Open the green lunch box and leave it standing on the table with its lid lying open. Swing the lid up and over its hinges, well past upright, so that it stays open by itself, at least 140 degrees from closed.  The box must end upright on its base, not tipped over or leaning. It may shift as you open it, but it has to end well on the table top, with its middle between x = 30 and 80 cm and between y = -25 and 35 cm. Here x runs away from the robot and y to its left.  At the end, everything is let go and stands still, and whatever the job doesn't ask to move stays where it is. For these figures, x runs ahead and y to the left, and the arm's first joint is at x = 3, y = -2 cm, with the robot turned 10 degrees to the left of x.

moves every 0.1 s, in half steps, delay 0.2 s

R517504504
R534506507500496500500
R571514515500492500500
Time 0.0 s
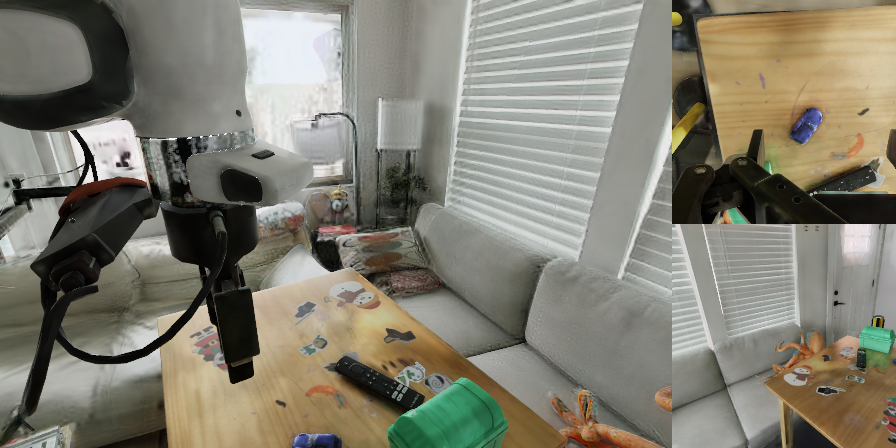C520 R474567327500600503456497590087e355498307

R603518523498488500500
R637524529498484500500
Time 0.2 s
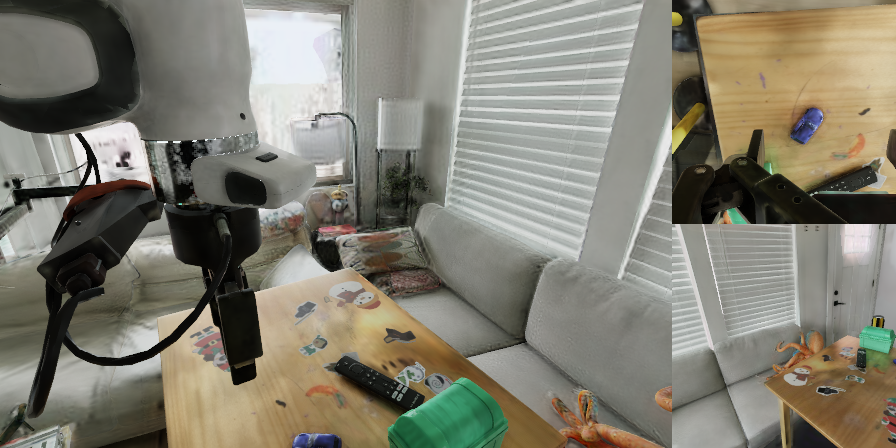C520 R478568328501600503455498589087e358497308

R663530534498482502500
R682538538498480502500
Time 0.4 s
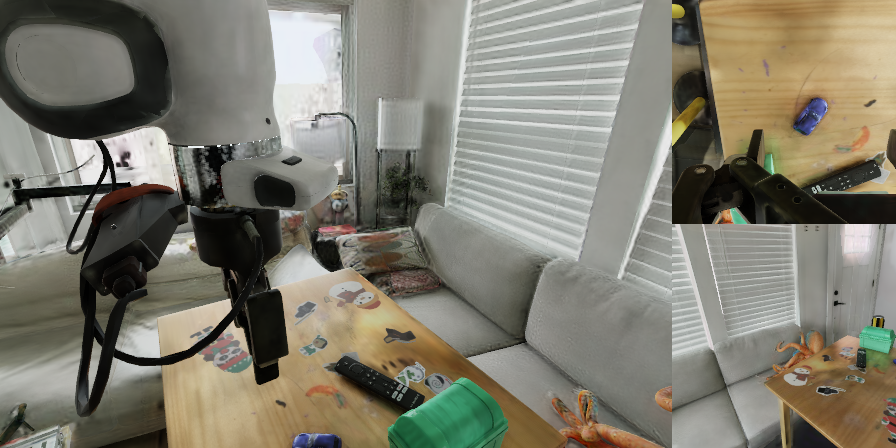C520 R484569329501600502453499588087e364496310

R692544538498480502500
R694548538497480503500
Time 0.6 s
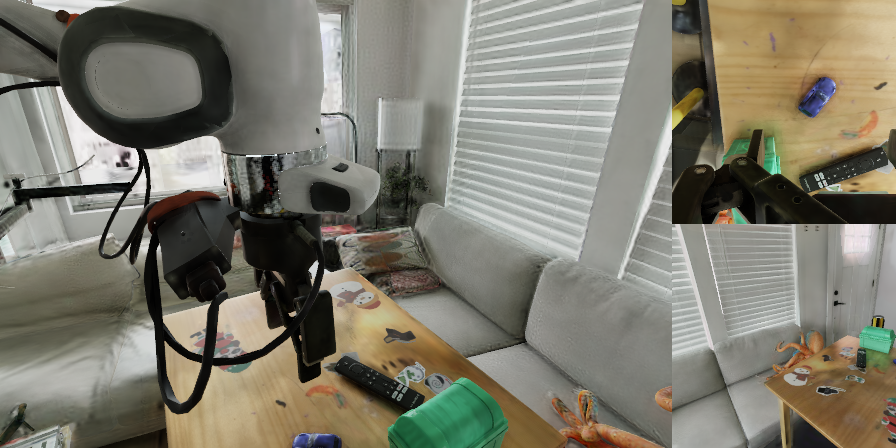C520 R495572332501600502449498586087e375495314

R690550536496478501500
R673554532496480501500
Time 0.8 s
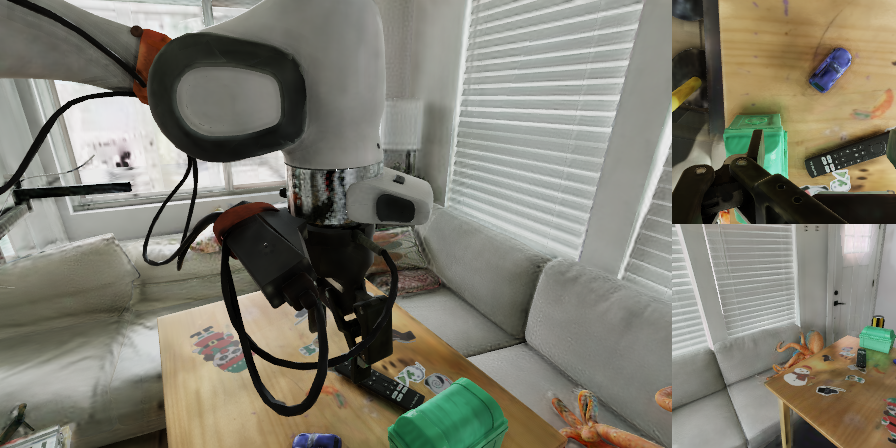C520 R510577335500600502444499583087e391496321

R654554530498482500500
R617552520498486500500
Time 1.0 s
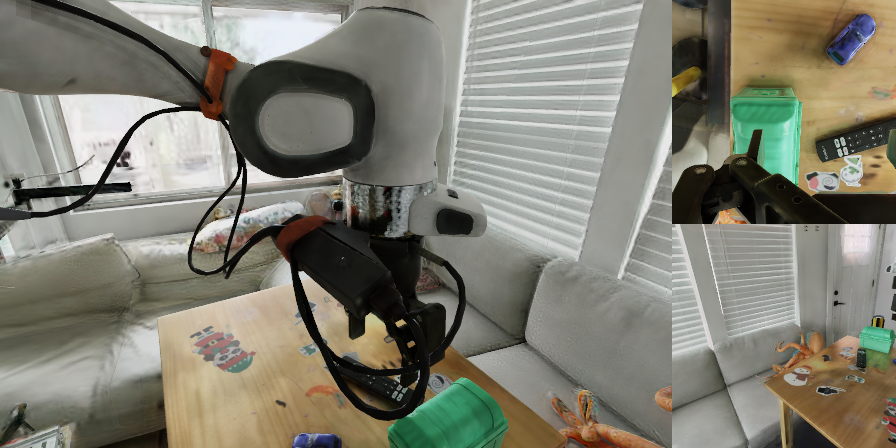C520 R519580337500600501441499581087e399499325

R588548510500488498500
R556528502502492498500
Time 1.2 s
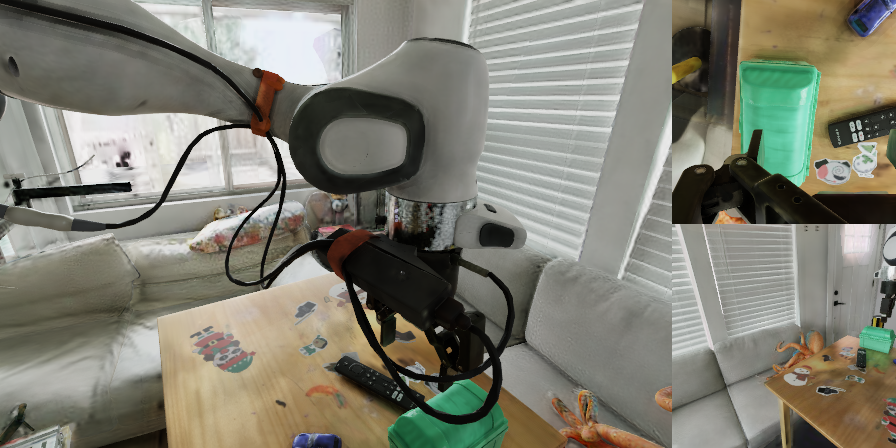C520 R529586340499600499437500578087e410503330

R534510499502494498500
R522496499
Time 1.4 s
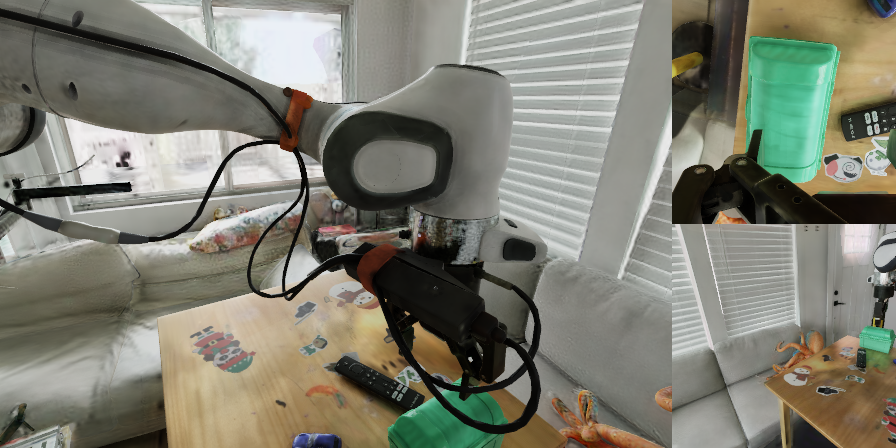C520 R532589340499600499436500577087e413505331

R516490501
R512492499
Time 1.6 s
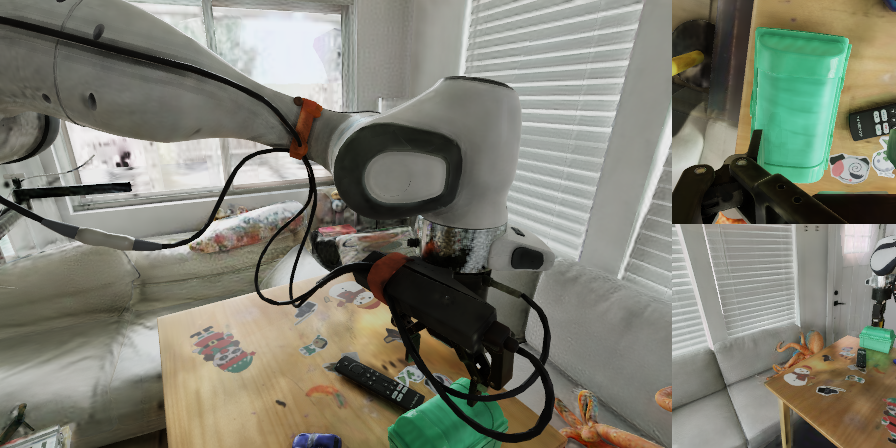C520 R533589340499600498436501577087e415506331

R510496500
R508500498
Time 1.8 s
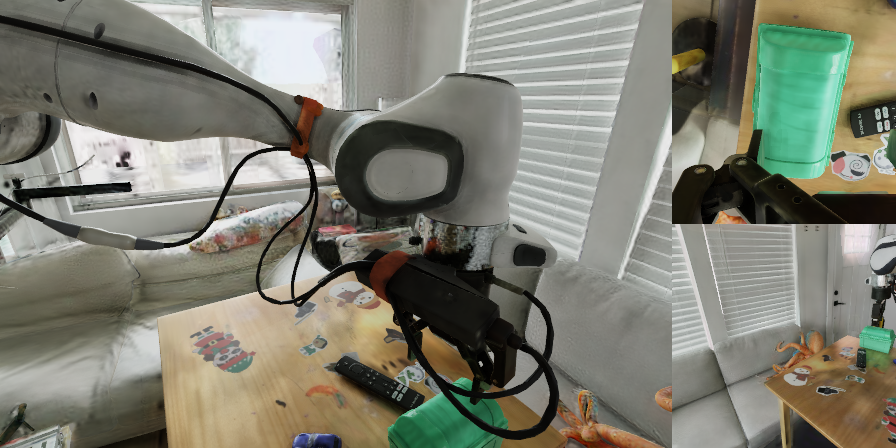C520 R534589340500600499436501576087e415506331

R504502499
hold
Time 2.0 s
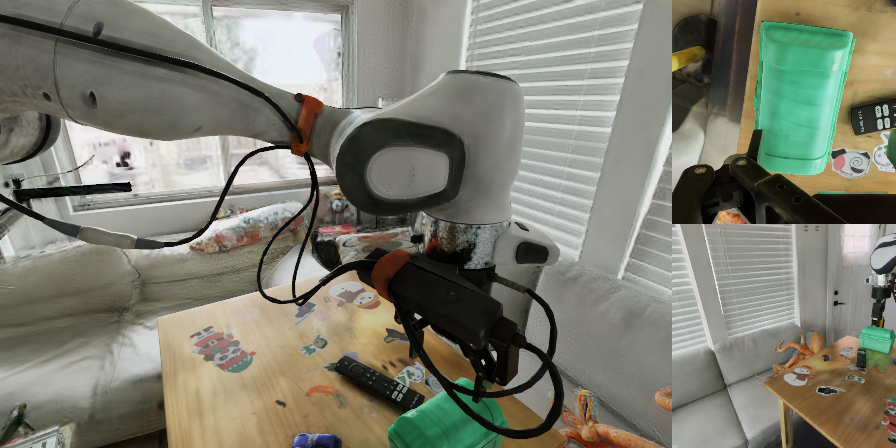C520 R534588340500600499435501576087e415506331

hold
hold
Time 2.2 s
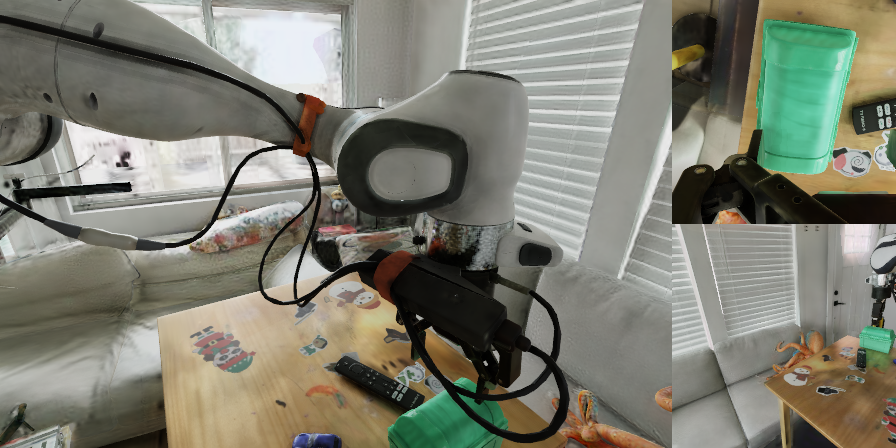C520 R535589340500600500435500576087e415506331

hold
hold
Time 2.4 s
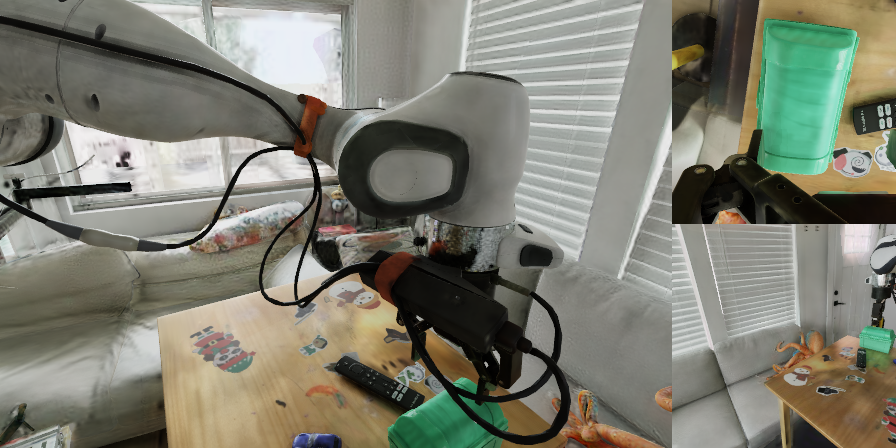C520 R535589340500600500435500576087e415506331

R502500498500504500500
R502502491500508500500
R505512485500516500500
R508522480500522500500
R510536479500524500500
R510548481500522500500
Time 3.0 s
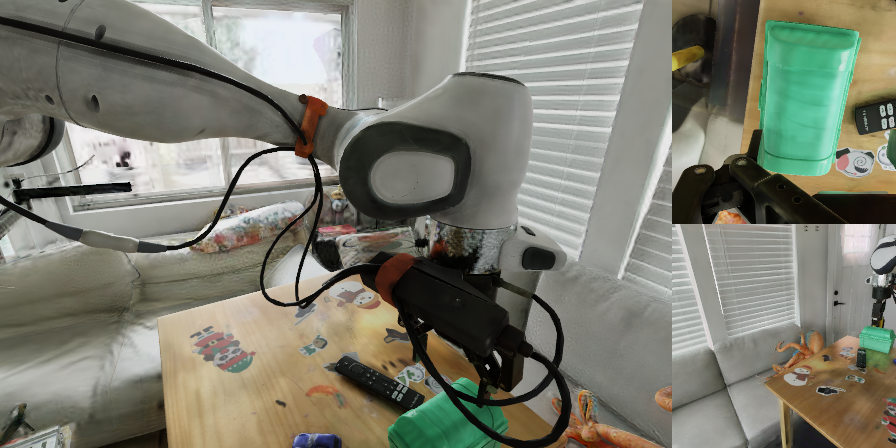C520 R535590338499600500439499579087e416507331

R508554488500518498500
R505558493500512498500
